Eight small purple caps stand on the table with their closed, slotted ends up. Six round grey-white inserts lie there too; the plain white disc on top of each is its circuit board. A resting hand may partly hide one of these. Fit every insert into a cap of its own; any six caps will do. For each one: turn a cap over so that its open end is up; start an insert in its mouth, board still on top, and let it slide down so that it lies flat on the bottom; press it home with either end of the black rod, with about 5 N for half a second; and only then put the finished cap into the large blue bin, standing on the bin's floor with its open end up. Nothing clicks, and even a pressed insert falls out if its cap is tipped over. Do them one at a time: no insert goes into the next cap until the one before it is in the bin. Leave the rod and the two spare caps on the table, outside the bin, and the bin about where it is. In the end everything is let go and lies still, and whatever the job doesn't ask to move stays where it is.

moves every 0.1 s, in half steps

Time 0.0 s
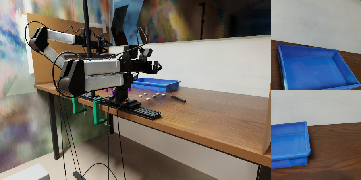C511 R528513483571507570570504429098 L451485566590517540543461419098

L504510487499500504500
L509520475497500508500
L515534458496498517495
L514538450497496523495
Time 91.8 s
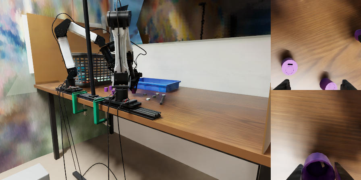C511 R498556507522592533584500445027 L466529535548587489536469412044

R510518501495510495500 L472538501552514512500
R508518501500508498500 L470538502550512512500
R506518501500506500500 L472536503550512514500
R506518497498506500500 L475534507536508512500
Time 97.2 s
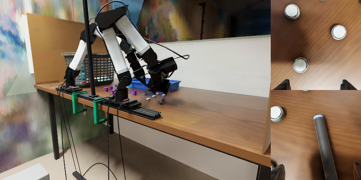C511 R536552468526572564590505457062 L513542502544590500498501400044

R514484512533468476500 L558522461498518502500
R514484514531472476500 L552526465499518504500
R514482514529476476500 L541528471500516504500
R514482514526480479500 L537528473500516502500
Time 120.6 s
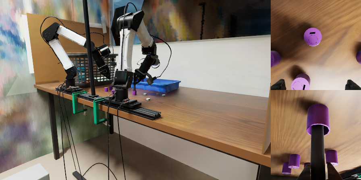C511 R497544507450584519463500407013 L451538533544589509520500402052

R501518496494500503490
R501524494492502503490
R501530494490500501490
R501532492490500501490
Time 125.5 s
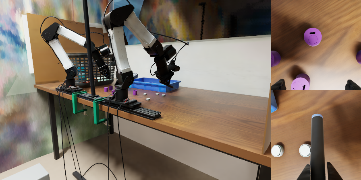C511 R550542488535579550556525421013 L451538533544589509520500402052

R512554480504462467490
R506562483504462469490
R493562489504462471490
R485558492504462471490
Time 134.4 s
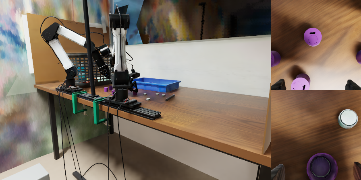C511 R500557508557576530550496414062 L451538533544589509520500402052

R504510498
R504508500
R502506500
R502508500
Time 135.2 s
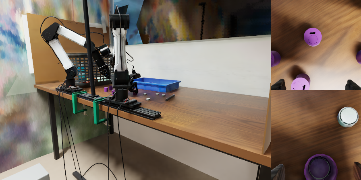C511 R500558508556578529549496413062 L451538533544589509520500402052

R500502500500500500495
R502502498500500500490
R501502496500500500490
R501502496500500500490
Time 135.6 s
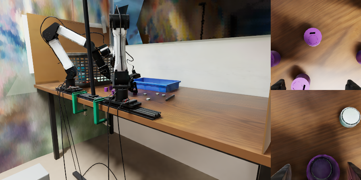C511 R500558508556578529550497413050 L451538533544589509520500402052

R501502496498500498490
R501502494498500498490
R501502496498500498490
R501502496498500498490
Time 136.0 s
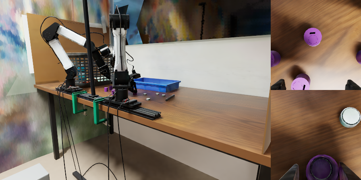C511 R500558508556578530550497413033 L451538533544589509520500402052

R501502496498500498490
R501502496500500498490
R501502496500500500490
R501502496498500500490
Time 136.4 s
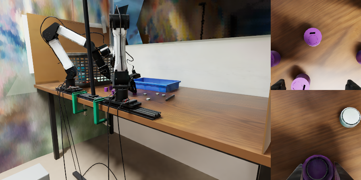C511 R500558508556578529550497413026 L451538533544589509520500402052

R501502496498500498495
R501502496500500500495
R499474506504500500495 L499496508500500500495
R498446516510500501505 L496492515500498500495
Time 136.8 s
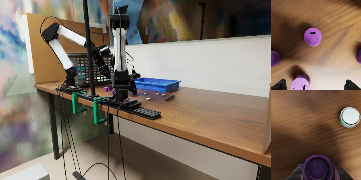C511 R500558507556578529550496413026 L451538534544589509520500402049

R497438525514500502500 L496490513500498500493
R499414540518500502500 L496488513
R503402542514500502500 L498484514500496498504
R505408540512500502500 L500482512500496498505
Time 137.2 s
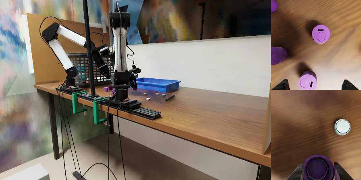C511 R500550508556578529550497413026 L449538535543590511522501403046

R515412553512498502500 L501480512500494498506
R526418559508494501500 L504478514500492496500
R520436550508494503500 L506476513499494494500
R521448552506490503500 L508472513499492494500
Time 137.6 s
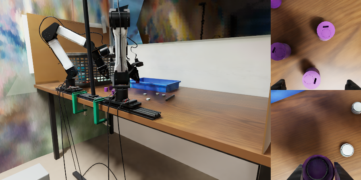C511 R505539515557576531549499413026 L448538537541590511525501403052

R527456555502488504500 L508470515499490494500
R537458568500486502500 L508470517501490494500
R540464576498482502500 L508468519501492494500
R538474578498478502500 L508472515501494494500
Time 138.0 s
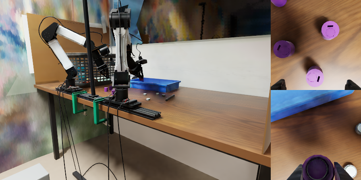C511 R512535523555577531553497415026 L447537538541590512528500404052

R540476582500476502500 L509474511501496494500
R540478582500476502500 L511476509501496494500
R540480582500474502500 L511476507499498494500
R539480586502472504500 L511476507499498494500
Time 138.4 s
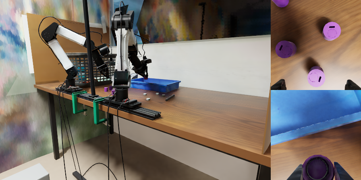C511 R521535533552578534560494420026 L447536538541590513528500404052

R539478590504472503500 L511476507501498494500
R540478592506472503500 L509482505
R540480594506470503500 L504490503
R540482592506470503500 L502496502
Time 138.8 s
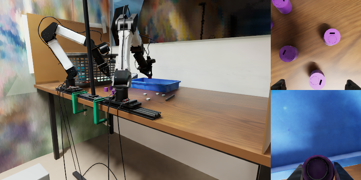C511 R529535545548579538568494427026 L448534539543589513529500404052

R540484592506470503500
R540488594506470503500
R538490594508470503500
R537496590506470503500
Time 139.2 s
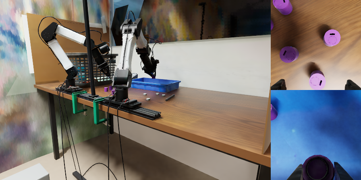C511 R536537556543579543575495434026 L448534539544589514529500404052

R537500588506470503500
R537508586506472503500
R534518578506472503500
R527528569506474503500
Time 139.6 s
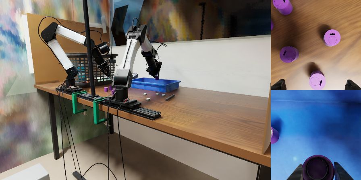C511 R545542569538579548582495443026 L448534539544589514529500404052

R522534562506474503500
R515528555506476503500
R510522547508478503500
R505514540510480503500
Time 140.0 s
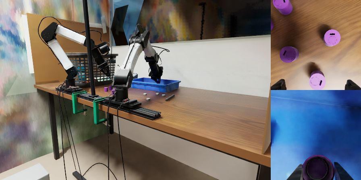C511 R548551573532581550587495451026 L448534539544589514529500404052

R502510534510482503500
R500506528510484503500
R499504526508486501500
R497502523508488503500
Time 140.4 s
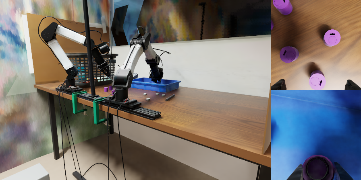C511 R548555575530580552590496456026 L448534539544589514529500404052

R497506521506492503500
R498506518506494503500
R498508516506494503500
R498508516506494503500
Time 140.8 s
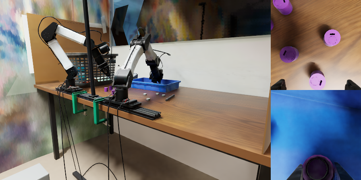C511 R549556576529579553590495457026 L448534539544589514529500404052

R498510514506496503500
R497510510504496503500
R495508509505496505500
R495506507503496506500
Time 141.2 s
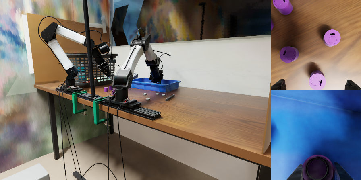C511 R549557577529579554590495458026 L448534539544589514529500404052

R495508507503496506500
R495508507503496506500
R495506505503496506500
R495504507
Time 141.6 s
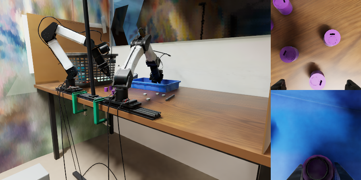C511 R549558577528579555591497458026 L448534539544589514529500404052

R497502506
R497502504
R497500504
R497500504
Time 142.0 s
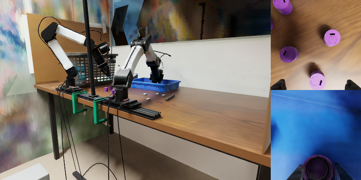C511 R549558577527579555591498459026 L448534539544589514529500404052

R496500502
R497500504
R496500502
R496500502
hold
L506506485
L512510470498502500500
L520518451498506500500
L527522438500508500500
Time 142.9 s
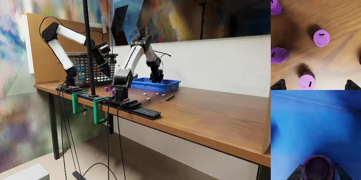C511 R549558577527579556591498459026 L451535534544589511526499404052

L526530434502510502500
L522536435502510502500
L517538443502512504500
L510542450502514504500
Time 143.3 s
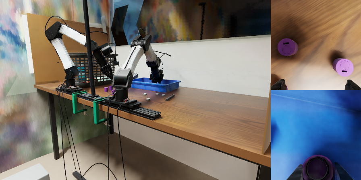C511 R549558577527579556591498459026 L457537524546588508519498402052

L503544459503516506500
L497546462503520506500
L490548469503522508500
L488548471503524510500
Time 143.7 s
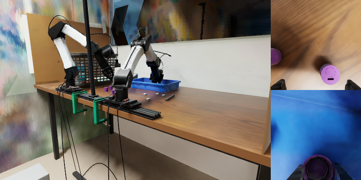C511 R549558577527579556591498459026 L461540519548588504512499401052

L485546474503528510500
L485544474503530508500
L483542476503530508500
L481542478501528508500
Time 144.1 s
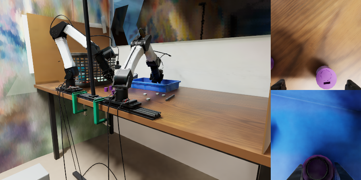C511 R549558577527579556591498459026 L462543518548588501503500400052

L479542480501524508500
L478542483501522508500
L478542487501518508500
L478542489501514508500
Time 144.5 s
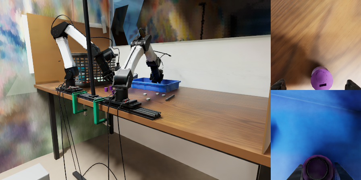C511 R549558577527579556591498459026 L462546516548588497494500400052

L476538489501510508500
L477532491501508508500
L477528493501508506500
L479526493501508506500
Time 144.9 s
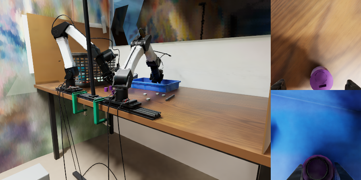C511 R549558577527579556591498459026 L462547516547588497494500400052

L479526493501508506500
L479526493501508506500
L483520494501506506500
L489512493
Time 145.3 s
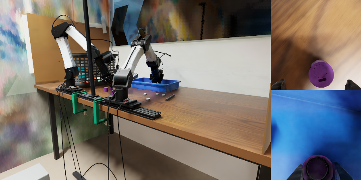C511 R549558577527579556591498459026 L460549516545589497492500400052

L495504495
L498502496
hold
hold
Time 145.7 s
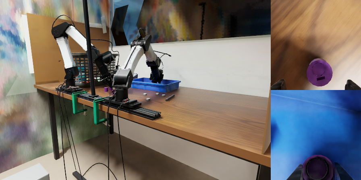C511 R549558577527579556591498459026 L459550515545589496491500400052

R502500500500500500529 L503510496
R500500500500500500529 L509520495
R500496500500500498515 L508526497500498504500
R502488502 L504526500501498506500
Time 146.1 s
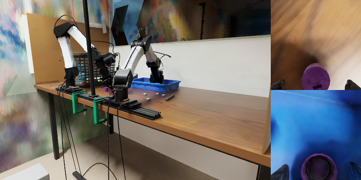C511 R548560577526579555591499459054 L461552514544590496489500401052

R507456511505502495500 L502518500
R512428519509502495500 L504514501500496504500
R512426519509502495500 L502508502
R512416515509502495500 L502508502
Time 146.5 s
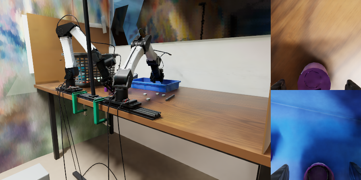C511 R549556579527578557591499459054 L460556514541591496489500401052

R507410509505502495500 L506506501500496502500
R502392504508500497500 L506510503
R500374502509500495500 L504512503
R486372486512500497500 L508502503
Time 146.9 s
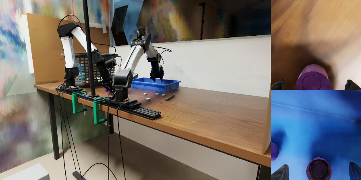C511 R549549578525580554591499459054 L461558514540592496489500401052

R479370476516500498500 L504500503
R469388462516500502500 L502500504
R464418452515500508500 L502500504
R461444448514500512500 L502502504500496500495
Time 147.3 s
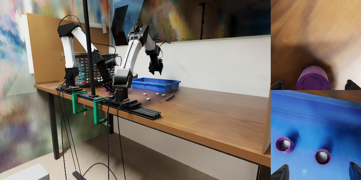C511 R545535575525576560592501460054 L461558514540591496489500401052

R457456447514498514500 L502502504500496500495
R452450439521498520500 L502500504500496500490
R451440432525498523500 L502498504500496500490
R463444446521500520500 L502498504500498500490
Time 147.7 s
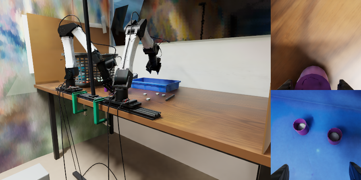C511 R538532565517573566592513463054 L461558514540592496490500401037

R464444450525500521500 L512470500499498494490
R457448447527498523500 L524440499499498488490
R459458443523498523500 L530428498498500486490
R461454446525498523500 L546402500486494482490
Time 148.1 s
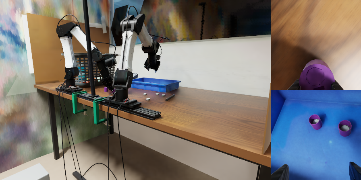C511 R533527559511567574591524465054 L460556514539592496490500400025

R459454449525498525500 L543396505472488485491
R455458443526496527500 L542398511460482489495
R455456443528496527500 L544400513453480492495
R452456441528496529500 L546406514449480494495
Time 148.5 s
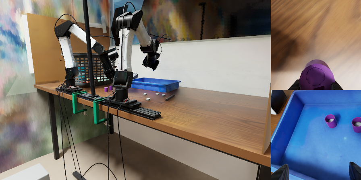C511 R527521551503554584588539472054 L464543517540591485502483402025

R450458442528496529500 L550410514447480495505
R450460442528494531500 L553420518447480495500
R450464442526494531500 L549428518445482497500
R452468439524494531500 L549430522445482499500
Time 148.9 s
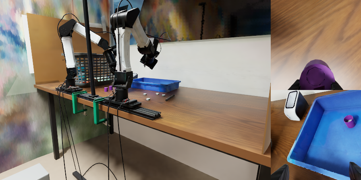C511 R522515545496542591584551480054 L470535521541586471514462409025

R452468441524494531500 L551428524445480497500
R455470445524494531500 L554428526447480497500
R455474449524494531500 L554430528447480497500
R458480453522494532500 L556428529447478497500
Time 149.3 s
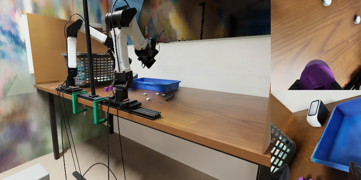C511 R516509538490525596578562492054 L476528526543578455527441424025

R460486457518494532500 L559426533447478495500
R465490462516494532500 L558424531447478495500
R467490466516494530500 L557424533445476495500
R470494471514494531500 L550430528445476495500
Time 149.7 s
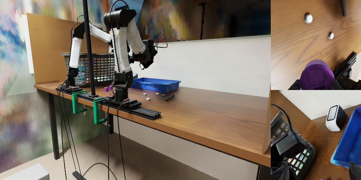C511 R511505534484508598570571505054 L486520531550564442538424448025

R473498475512496529500 L543434525445476495500
R477506481510496529500 L537440520443476497500
R478516485505496528500 L533442520443476497500
R481520490503498526500 L528446517443476497500
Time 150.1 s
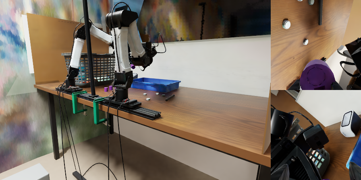C511 R508502532482496598564576515054 L492514535560549436542413473025

R481518492503498524500 L522452515443476499500
R479516497501498522500 L507468507438476508500
R482518498499498520500 L496476502435476512500
R486514502500500514500 L494472501433478514500
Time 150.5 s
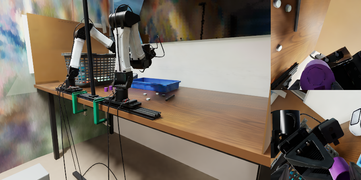C511 R505502532479491597558579520054 L498512537570531435541409500025

R488514503498502512500 L490462501433478514500
R490514503497504510500 L488456501433478514500
R491510505497504508500 L488458501434478518500
R494510503497504506500 L484470500444486521500
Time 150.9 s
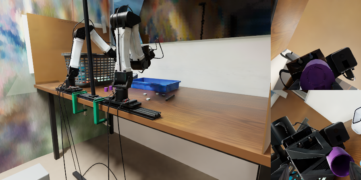C511 R504503534479491597556581520054 L499508537577514438538412527025

R496508499499504504500 L484480500460494521500
R500508498499504504500 L486480502477498513500
R498508498499504504500 L488478501490500503500
R498506496499504504500 L488478503
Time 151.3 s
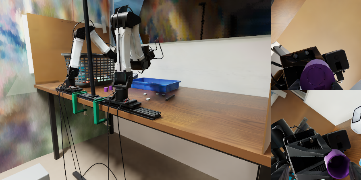C511 R504504534479491597555581519054 L499508537578513438545420540025

R498504496 L488478503
R497504494 L490480501
R498500496 L492484499
R498498496 L496492499
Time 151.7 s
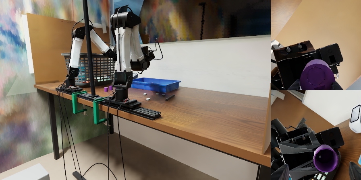C511 R504505534481492598554582517054 L498505537577512438544420540025

R500494498
R500494498
R498494498
R498496498
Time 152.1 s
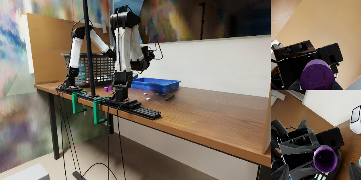C511 R504504533481491598554582518054 L498505537577512438544420540025

hold
hold
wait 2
R499506510
R499510520
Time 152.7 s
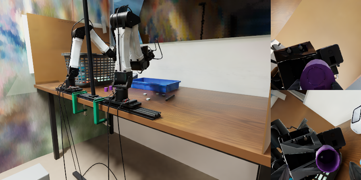C511 R503504533481491598554582518054 L498505537577512438544420540025

R497512527
R500514532
R504502530
R506496530
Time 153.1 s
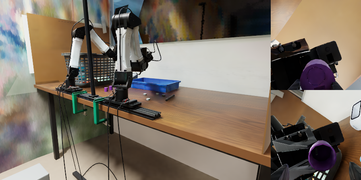C511 R501507536480492598553583517054 L498505537577512438544419540025

R505496528
R503496528
R503498526
R503496526
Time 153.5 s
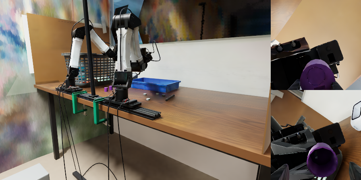C511 R500507538480492598553583517054 L498505537577512438544419540025

R507496521
R508494517
R508496515
R508496515
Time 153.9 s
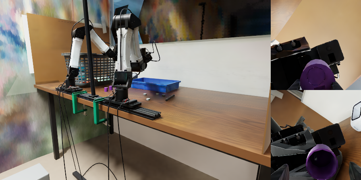C511 R500507539481492598553583517054 L498505537577512438544419540025

R506496515
R506496515
R503496512
R503498508
